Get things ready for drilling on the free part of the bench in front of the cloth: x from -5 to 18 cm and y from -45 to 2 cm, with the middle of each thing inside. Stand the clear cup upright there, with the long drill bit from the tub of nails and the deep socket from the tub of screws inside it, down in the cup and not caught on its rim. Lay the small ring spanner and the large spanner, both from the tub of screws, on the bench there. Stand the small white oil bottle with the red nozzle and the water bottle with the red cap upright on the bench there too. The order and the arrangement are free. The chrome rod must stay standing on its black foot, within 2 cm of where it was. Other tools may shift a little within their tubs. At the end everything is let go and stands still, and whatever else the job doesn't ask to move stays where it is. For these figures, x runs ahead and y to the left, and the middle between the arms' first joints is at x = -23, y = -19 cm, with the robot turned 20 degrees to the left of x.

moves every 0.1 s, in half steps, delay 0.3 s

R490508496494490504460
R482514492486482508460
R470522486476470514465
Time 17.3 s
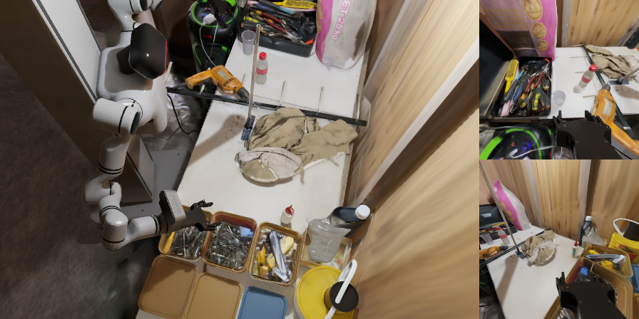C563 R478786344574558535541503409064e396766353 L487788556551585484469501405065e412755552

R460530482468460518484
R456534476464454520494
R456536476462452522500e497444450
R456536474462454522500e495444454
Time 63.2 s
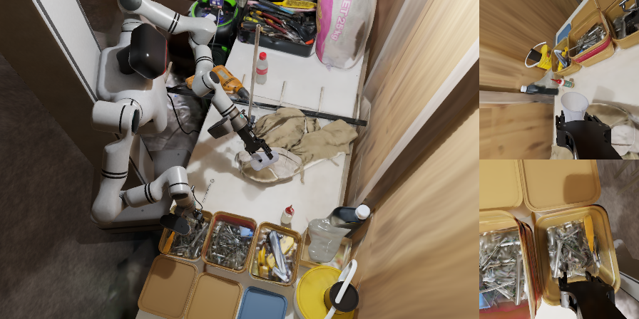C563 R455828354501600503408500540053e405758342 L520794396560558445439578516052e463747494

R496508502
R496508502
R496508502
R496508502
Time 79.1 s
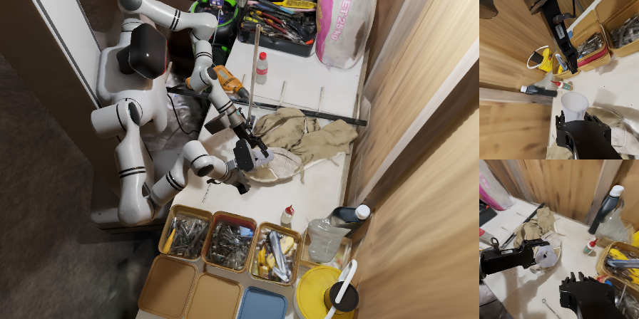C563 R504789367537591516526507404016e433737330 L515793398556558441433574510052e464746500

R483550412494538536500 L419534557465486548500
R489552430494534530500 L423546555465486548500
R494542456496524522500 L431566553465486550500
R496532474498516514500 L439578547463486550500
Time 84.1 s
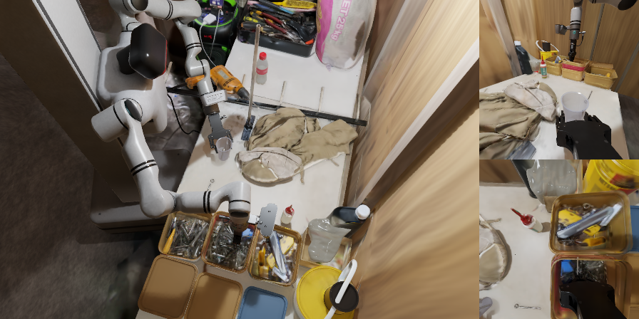C563 R497811333500600500478500403003e445735334 L482822420528547416405500468052e445758533

R491434588514460476498
R481446608518454474498
R477462622520450472498
R479474622522452470498
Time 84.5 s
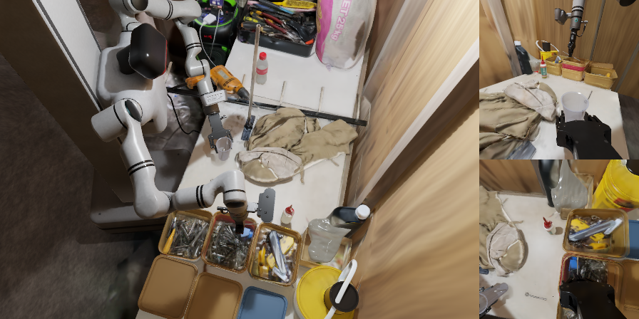C563 R500798341509599506492506401003e442732332 L482822420528547416405500468052e445758533

R481484626524452468498
R483486626526452466498
R483490630526454466498e462576530
R483492632524456466498e468582540
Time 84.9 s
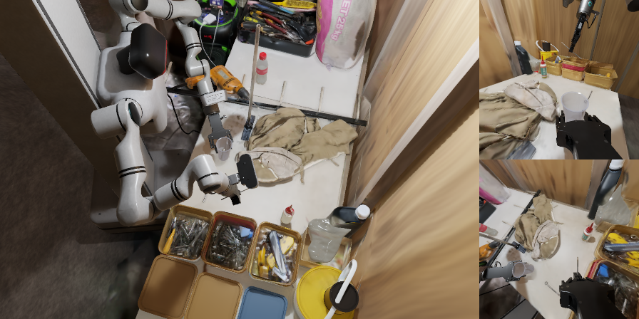C563 R496790366525593526530518406003e432737330 L482822420528547416405500468052e445758533

R481492636522456464498
R481490636522458462498
R477494636520460464498
R475496634518464464498
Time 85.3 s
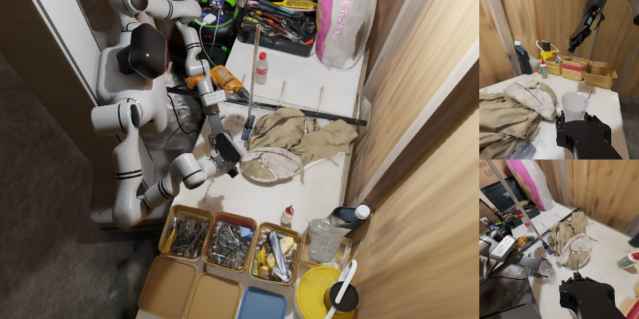C563 R493788393534579551565519427003e424751336 L482822420528547416405500468052e445758533

R477516608514470468498
R481534580512476474498
R490548536508488488498
R496552508
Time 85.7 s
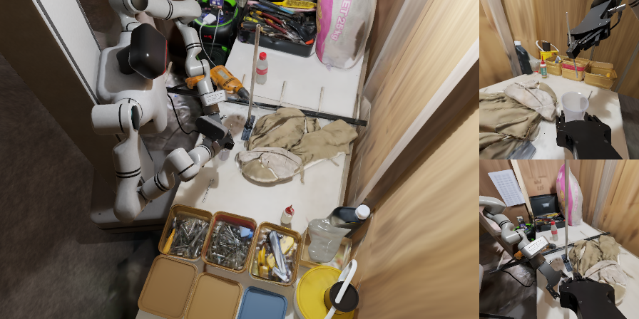C563 R488787420535562570587505452003e418764346 L482822420528547416405500468052e445758533

R500558494
R496556494
R496554494
R498552494
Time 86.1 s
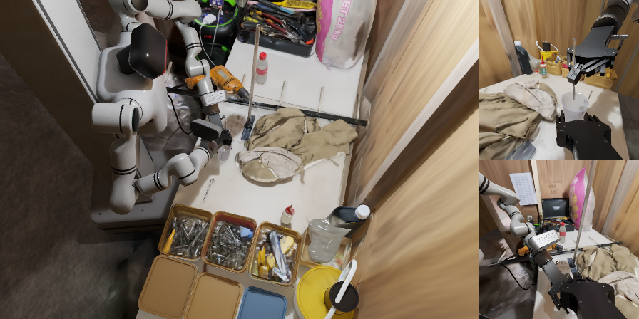C563 R486797426534556575592499460003e410770355 L482822420528547416405500468052e445758533

R498540496
R498528498
R500514500
R500504500
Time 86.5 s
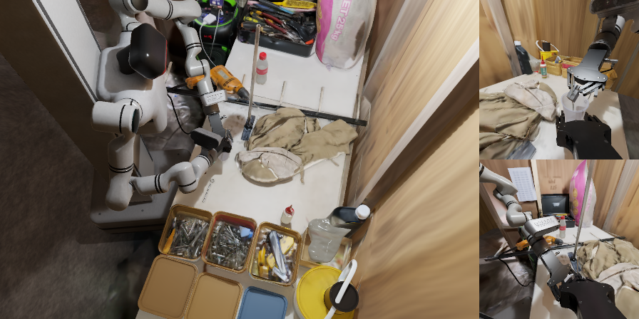C563 R485808425534556575591499459003e406772359 L482822420528547416405500468051e445758533

hold
hold
R500498500500500500521
R498496498500500500521
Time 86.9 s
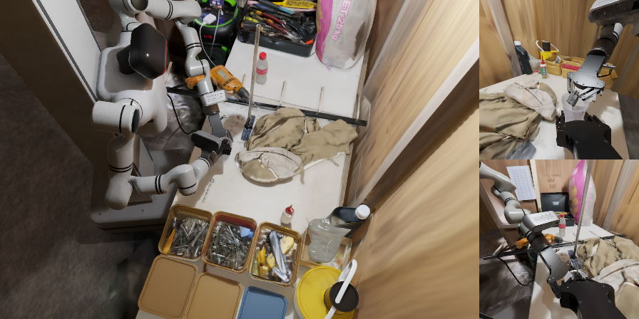C563 R485811425534556575591500459003e405772360 L482822420528547416405500468051e445758533

R492484484500500500516
R484472468
R473462434496502502500
R463456408492504502500
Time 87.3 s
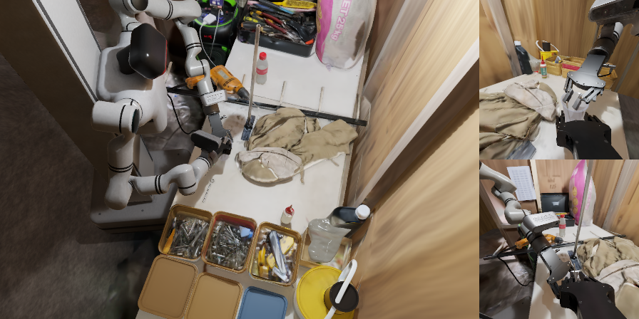C563 R485810425534556575591500459020e405772360 L482822420528547416405500468051e445758533

R459476386488506502500
R457494378486506502500
R457508372486510504500
R457512372486510504500
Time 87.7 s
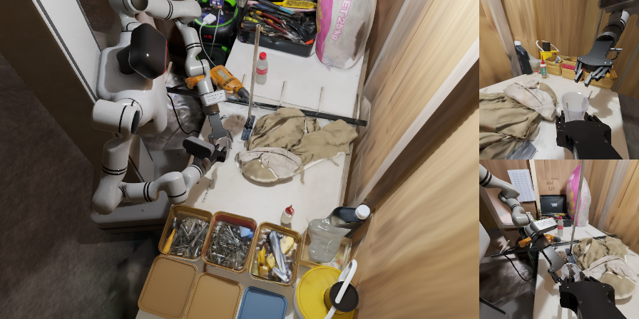C563 R481802413536557574590499457022e400767353 L482822420528547416405500468051e445758533

R457514372486510504500
R459514374486510504500
R459520376486510504500
R461522376488510502500
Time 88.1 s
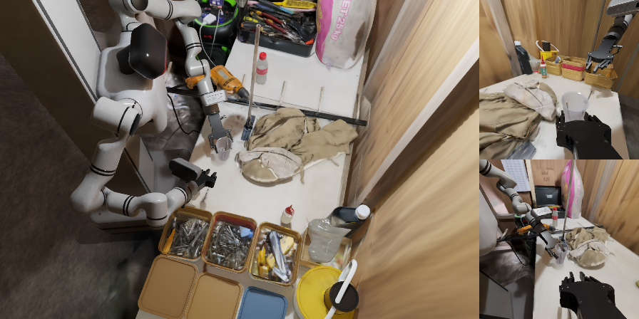C563 R473802387539564566588495453022e391758347 L482822420528547416405500468051e445758533

R461528376488510502500
R461534378486510502500
R465546390486508502500
R471558402488508502500
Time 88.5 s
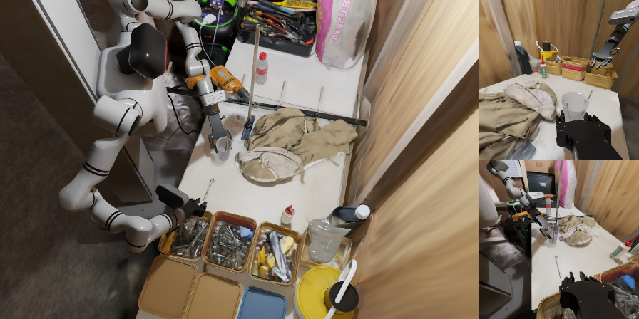C563 R465806361543571556585490448022e386751344 L482822420528547416405500468051e445758533

R485556442492506500500
R496550472
R500530494
R504508500
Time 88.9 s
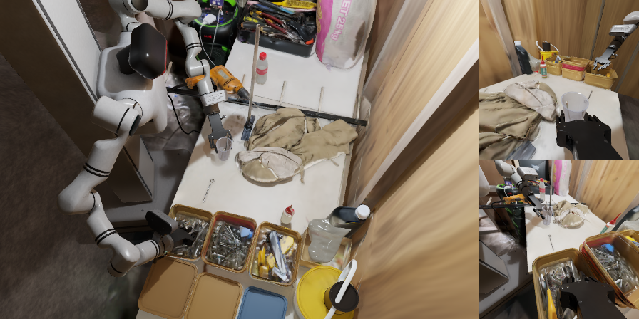C563 R458817337546576545581485443022e388749341 L482822420528547416405500468051e445758533

R504498502
hold
hold
hold
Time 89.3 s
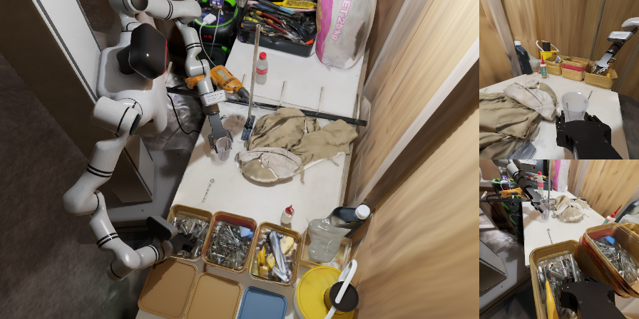C563 R457822335546577544580484443022e390750341 L482822420528547416405500468051e445758533

R504502500
R506506498
R506508496
R504508496
R502506498
R502506498
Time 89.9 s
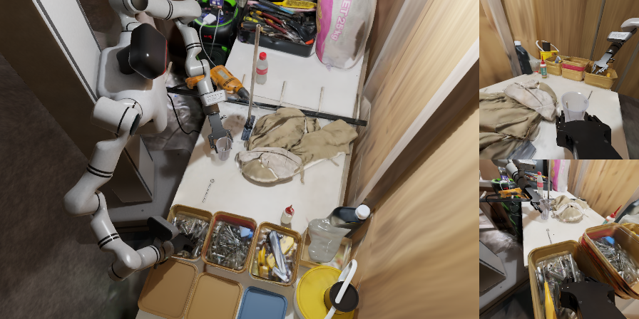C563 R458823334547576544580484443022e391751341 L482822420528547416405500468051e445758533

R500508500
R500510500
R500512500
R500508500
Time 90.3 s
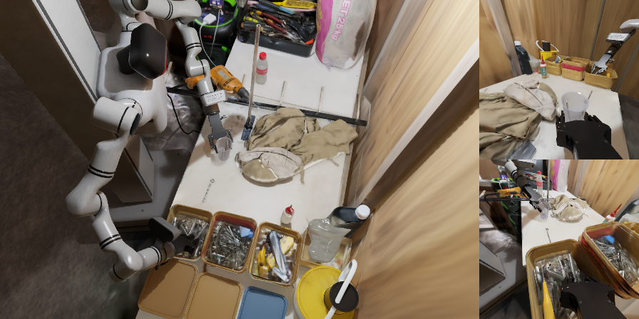C563 R459824334547576544580484443022e392751340 L482822420528547416405500468051e445758533

R500506500
R500508500
R500508500
R498508500
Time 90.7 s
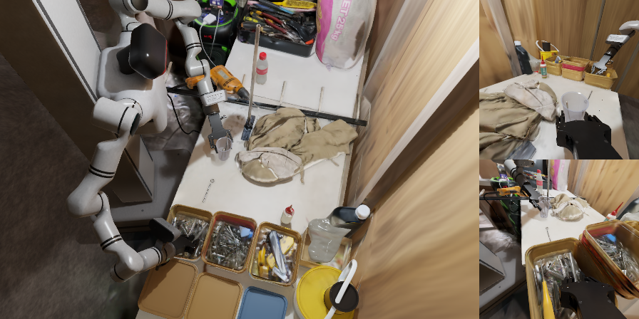C563 R459826334547576544580484443022e393752340 L482822420528547416405500468051e445758533

R498508500
R498510502
R500500500
R500500500
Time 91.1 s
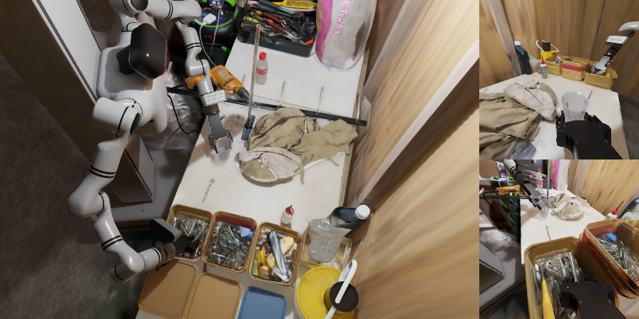C563 R459827334547576544580484443022e393752340 L482822420528547416405500468051e445758533

hold
hold
hold
hold
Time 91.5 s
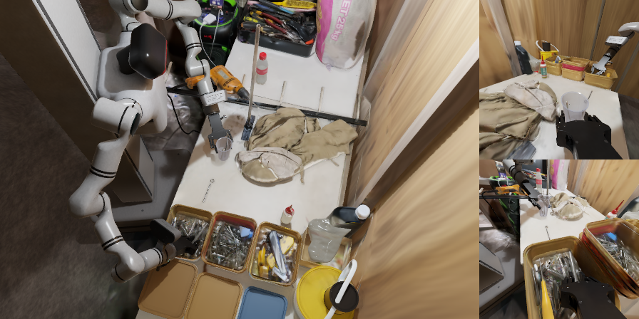C563 R459827334547576544580484443022e393752340 L482822420528547416405500468051e445758533

R498504500500500500492
R498508500500500500492
R500508500500500500487
R500506500500500500489
R498506500500500500490
R498506500500502500494
